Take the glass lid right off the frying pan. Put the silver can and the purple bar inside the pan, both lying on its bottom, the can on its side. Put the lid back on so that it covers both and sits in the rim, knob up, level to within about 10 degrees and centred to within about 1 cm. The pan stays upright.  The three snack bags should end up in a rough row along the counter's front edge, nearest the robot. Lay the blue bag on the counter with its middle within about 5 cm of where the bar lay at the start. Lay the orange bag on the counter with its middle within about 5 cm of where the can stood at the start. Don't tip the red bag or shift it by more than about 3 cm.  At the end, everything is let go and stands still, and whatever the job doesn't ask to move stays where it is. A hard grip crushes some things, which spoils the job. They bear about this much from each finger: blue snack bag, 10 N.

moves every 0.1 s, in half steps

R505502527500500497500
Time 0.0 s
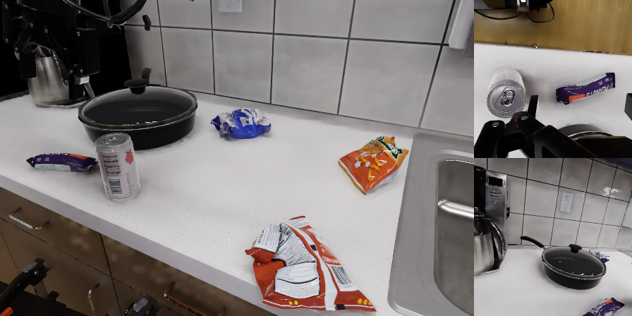C528 R430534371476597502409477536087e422425262

R510502554500500494500
R516504601500500489500
R523506641498500484500
R528512671495500482500
R531516687495500482500
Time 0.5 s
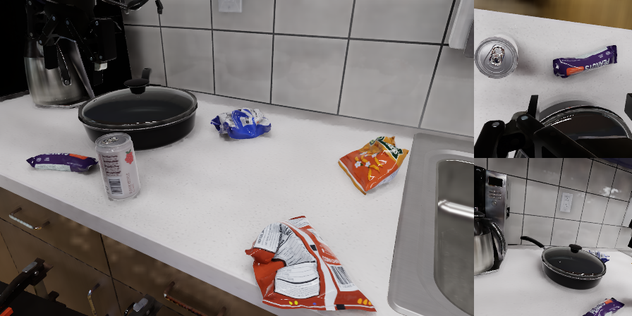C528 R433533388483598503408483535087e424423277

R534520696494500480500
R536520700494500480500
R536518700495500482500
R536516700495500482500
R531514679497500483500
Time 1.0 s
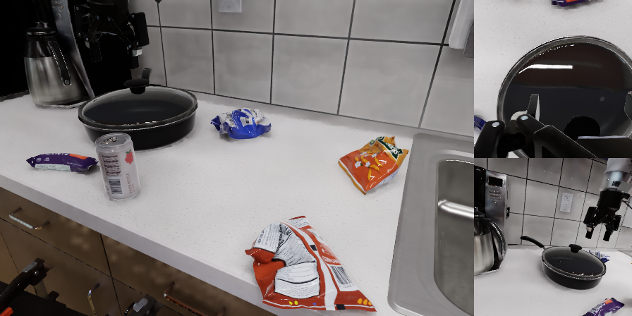C528 R439536421494600502406494534087e429426307

R526510655495502485500
R518506614494502489500
R513500579494502492500
R511496546494502494500
R508492524496502496500
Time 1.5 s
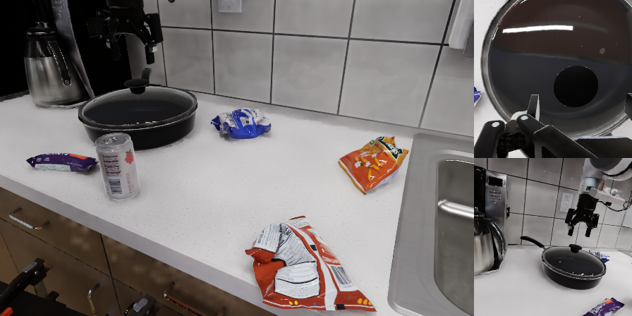C528 R441538439499600501406498534087e432434324

R506490511496502496500
R504490504
R503492500
R504494498
R503494500
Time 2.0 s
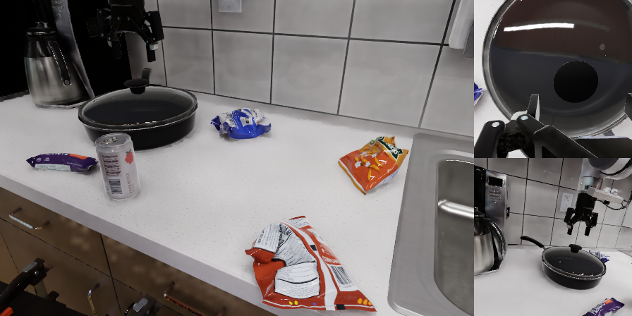C528 R442538440500600500406500535087e432435325

hold
hold
hold
hold
hold
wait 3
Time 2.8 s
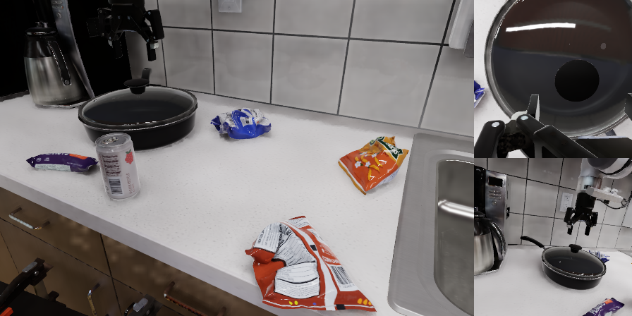C528 R442537440501600499406501535087e432435326

R496530499
R493560499
R493578499
R496584502
R500574503
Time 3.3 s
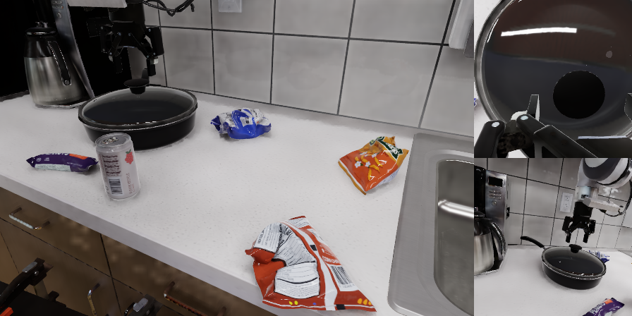C528 R441547440500600497406501535087e432437329

R502558504
R502536504507500498500
R500518503507500498500
R500506503507500498460
R500502500506500500460
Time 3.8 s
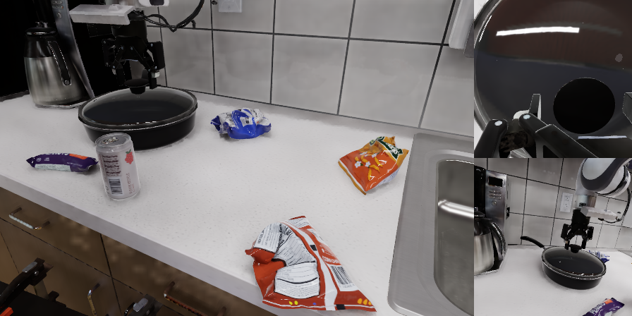C528 R441553440501600497406501534079e432439331

R500502500506500500460
R500502500506500500460
R501500499506500500460
R500500497503500500460
R500500497503500500460
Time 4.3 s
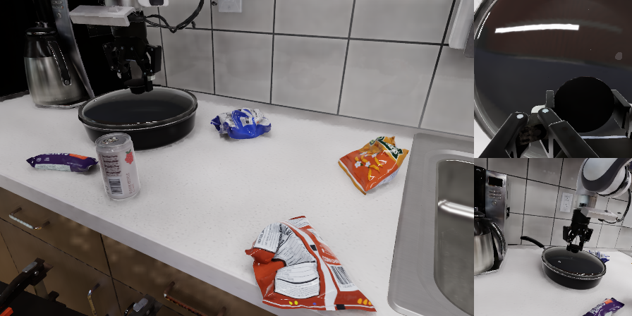C528 R441553440501600499406501534059e432439331

R501500496501500501460
R501500496
R501500496
R501500496
R501500496
R501500496
R501500496
R501468496499504501490
R501436496499506501490
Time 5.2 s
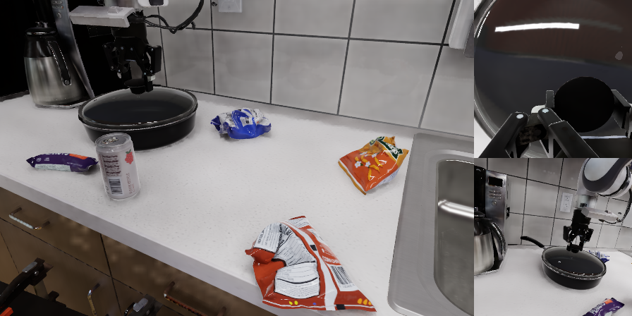C528 R441553440501600500406501535059e432438329

R514394483499520501490
R526356473499534501490
R560364443500552500490
R587390417501566501490
R611430390501572501490
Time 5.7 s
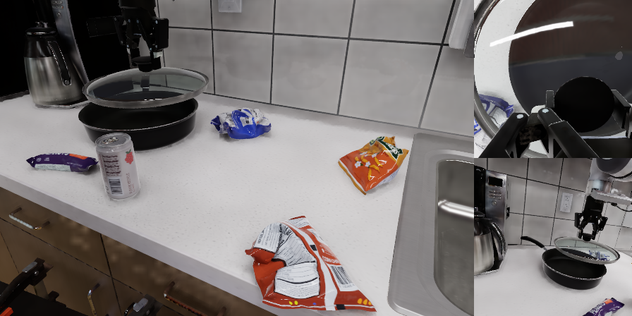C528 R452538432501600499419501558059e432432320

R620458371501576501490
R621470367501576501490
R617472374504576501490
R615470383507576498490
R616468387507576498490
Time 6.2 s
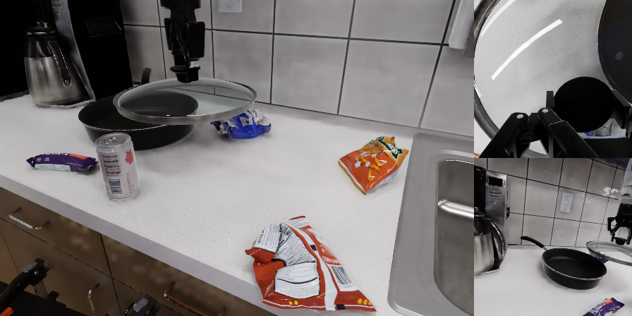C528 R478538405500600496455504589059e435426305

R612482389508578497490
R612496389507580496490
R588530402507574496490
R569556414506566494490
R540556444506548494490
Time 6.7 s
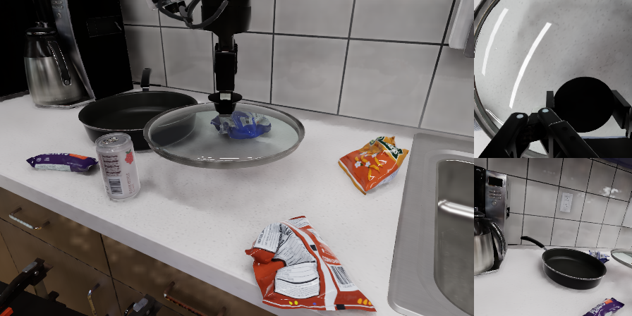C528 R496546382497600497501503600059e437424296

R521546470504534493490
R511516500504520493490
R513494518504510493490
R516478527504506493490
R519474529504502493490
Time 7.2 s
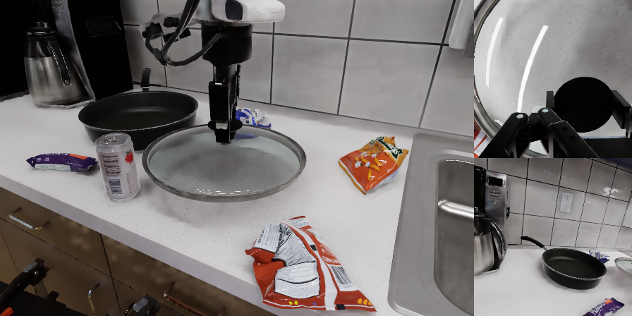C528 R496553376497600497513503599059e437424296

R519472529504502493490
R519474529504500493490
R516474527503500494490
R510480521
R503488511
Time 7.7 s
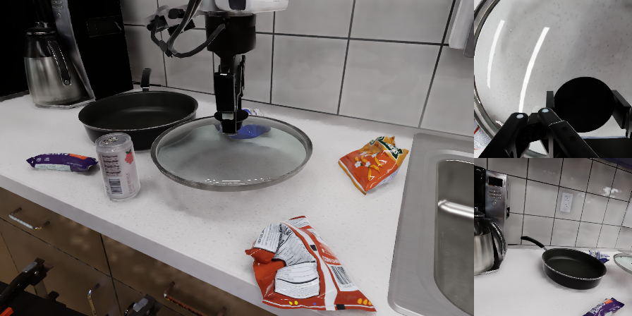C528 R499550380500600500513500599059e437424296

R499496504
R496502499
R496504496
R497504494
R497504494
R498502496
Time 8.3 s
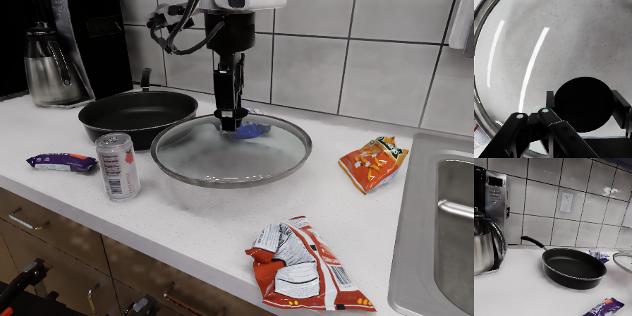C528 R499550380500600499513501599059e437424296

hold
hold
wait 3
R501526499
R503550497
R504574496
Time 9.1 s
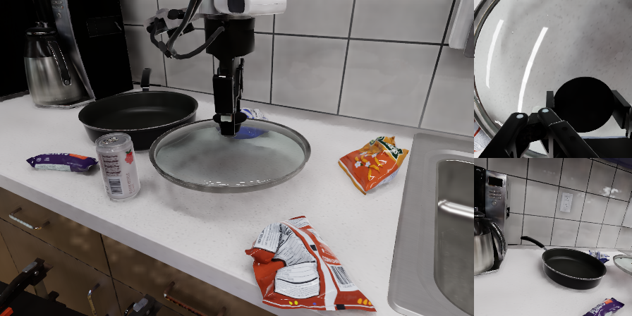C528 R498553379500600497513503599059e438425298

R506588497
R504578498
R503562500506500500490
R503542503507500501490
R502532504508500500490
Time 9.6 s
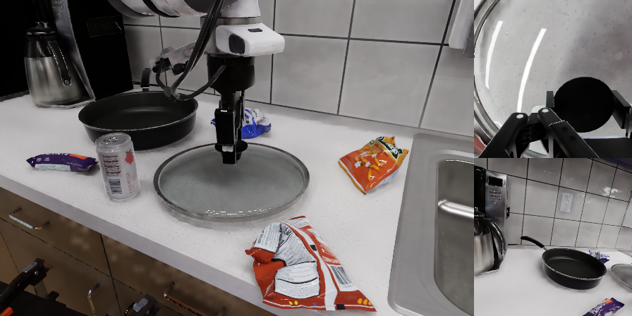C528 R499565378500600495514505599059e441427306

R502520504508498500490
R500512503508498500490
R499508501507498501520
R497506500507498501520
R497506500507498501520
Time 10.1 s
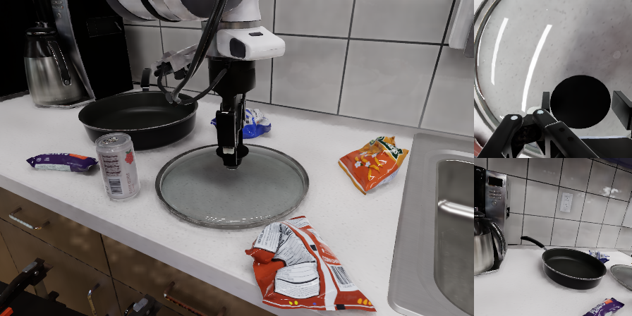C528 R499565379501600496514503599071e441427306

R497506497507498501512
R496474493
R496442490
R472400492
R447370491
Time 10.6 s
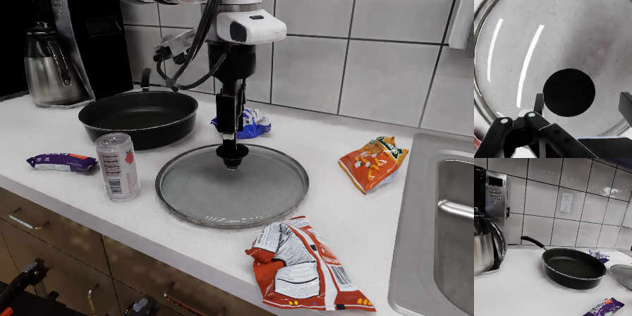C528 R499557381500600500513500599078e439426302

R395388497497500500484
R353418503497502500484
R320468506496502499487
R309504503494502500500
R309522500493502499500
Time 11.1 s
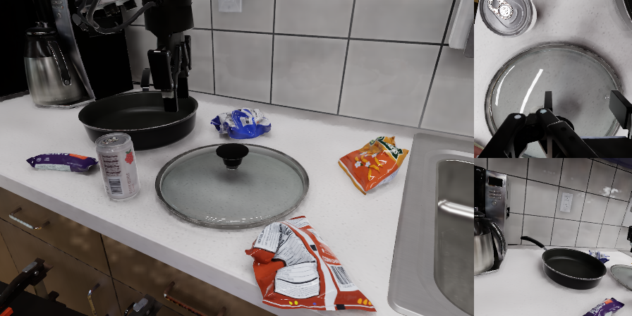C528 R471544387499600501512499599062e430422288

R316526501493504499500
R320526506
R321524508
R321524511
R322526515
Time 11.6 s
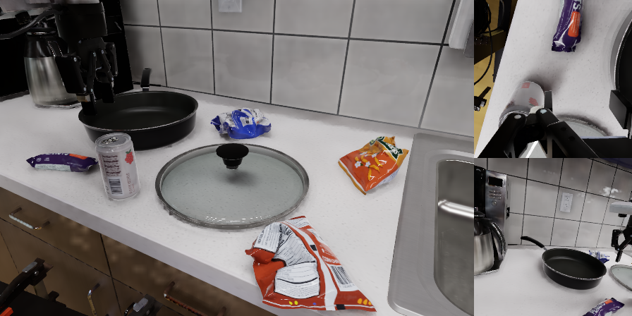C528 R436547390500600499511501599062e425422287

R338546516
R353568518
R400584512
R442590508
R476570505
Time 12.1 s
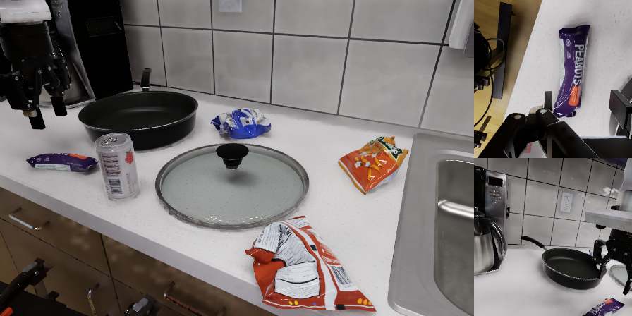C528 R413556392500600499512501599062e423423294

R494548503
R499528501
R501516501
R501512501
R501512501
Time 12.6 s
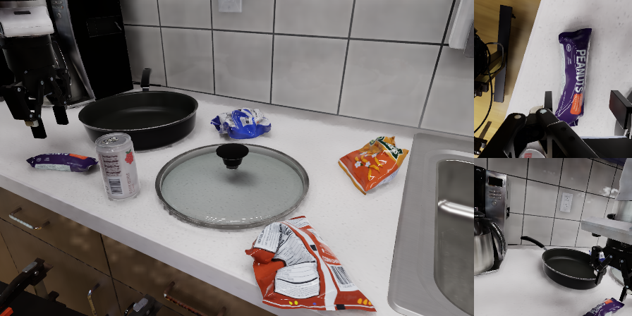C528 R413559393500600499513501599062e423424298

R501510499
R501508499
hold
hold
hold
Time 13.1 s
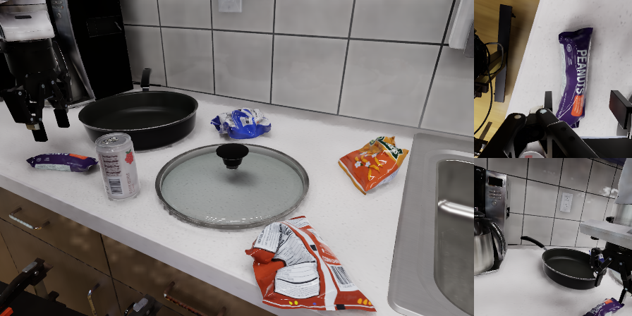C528 R413561393500600499514501599062e423424300

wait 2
R506528500500502500500
R511560500500506500500
R510580498500506500500
R510590498
R507578498
